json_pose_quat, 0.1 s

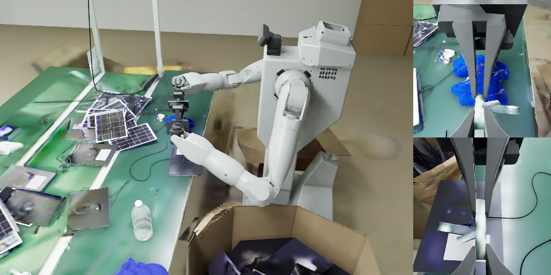R 533 118 159, -16 85 -50, 98 18 -1, 8. L 525 165 171, 18 -95 -27, -98 -18 0, 8. Camera 178 1639 1114, 12 -82 -56, -99 -14 0
{"right": {"position": [0.533, 0.118, 0.159], "rotation": [0.386, -0.555, -0.665, -0.318], "gripper": 0.008}, "left": {"position": [0.525, 0.165, 0.171], "rotation": [0.384, 0.613, -0.510, 0.465], "gripper": 0.008}}

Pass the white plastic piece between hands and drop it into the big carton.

{"right": {"rotation": [0.385, -0.554, -0.665, -0.320], "gripper": 0.032}, "left": {"gripper": 0.004}}
